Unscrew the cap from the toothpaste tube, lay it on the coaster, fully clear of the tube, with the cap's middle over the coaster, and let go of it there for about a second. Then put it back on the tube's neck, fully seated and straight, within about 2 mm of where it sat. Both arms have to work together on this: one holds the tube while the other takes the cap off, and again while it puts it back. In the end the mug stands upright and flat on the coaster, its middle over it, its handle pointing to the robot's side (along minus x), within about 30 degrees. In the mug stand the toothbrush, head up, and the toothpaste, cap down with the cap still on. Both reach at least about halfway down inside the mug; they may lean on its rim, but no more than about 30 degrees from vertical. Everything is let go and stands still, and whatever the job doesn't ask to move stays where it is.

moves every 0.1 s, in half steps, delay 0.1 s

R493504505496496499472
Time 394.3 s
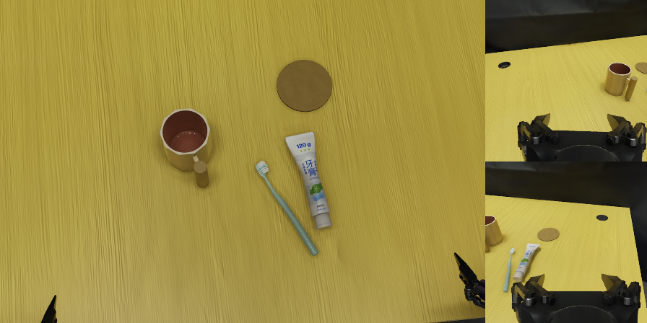C573 R587785308470557576593501536090e618718163 L425781291513557581599499485090e439742146

R488508510490494500472
R474514524482488499481
R464518537476480498495
R456516547474476498500e624492648
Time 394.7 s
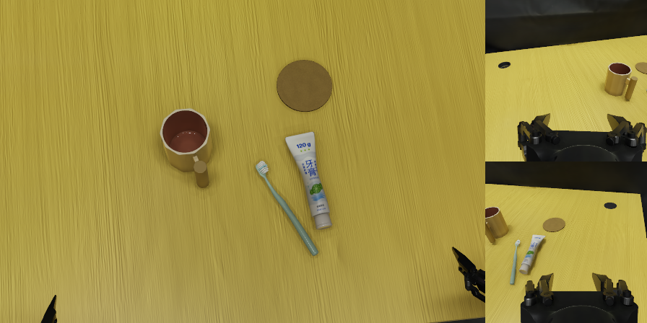C573 R584789310465566567591506541063e626720172 L425781291513557581599499485090e439742146

R457518552472476497500e624472672
R452524543470472497500
R454522547470472497500
R456528545470474495500e563402717
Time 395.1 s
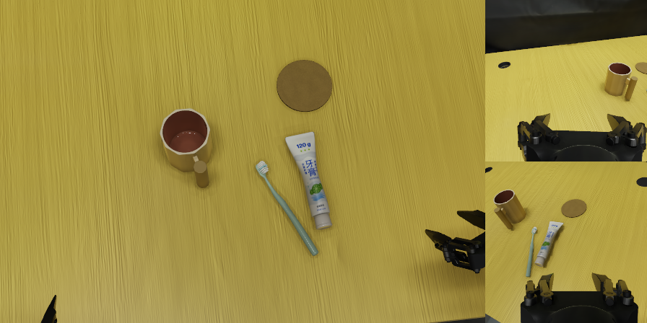C573 R574793318455577545584518551062e646715204 L425781291513557581599499485090e439742146

R456532545471476493500
R450534542476488488500
R450536542481498483500
R448532530484498485500
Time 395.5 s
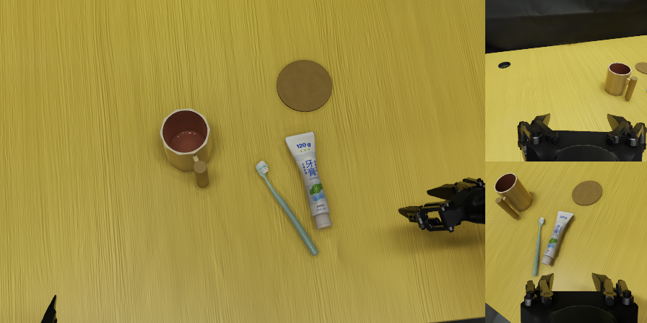C573 R565799327455586525580526554062e652698243 L425781291513557581599499485090e439742146

R450534530486502484500
R448538532487508482500
R442536535487508480500e406442653
R460524522492502487500e426452603
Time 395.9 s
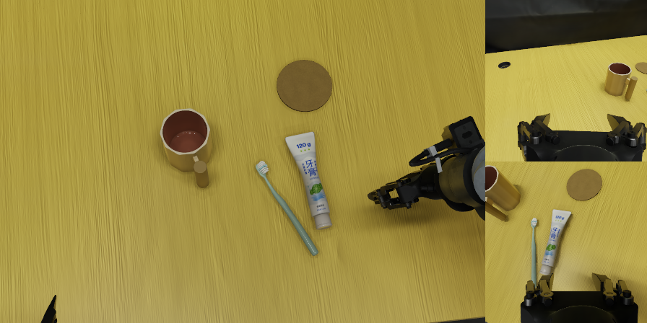C573 R555806334466592518586523545062e642687272 L425781291513557581599499485090e439742146

R464524524494502485500
R456530531490512484500
R441534537491510482500
R457524525494504487500e413484571
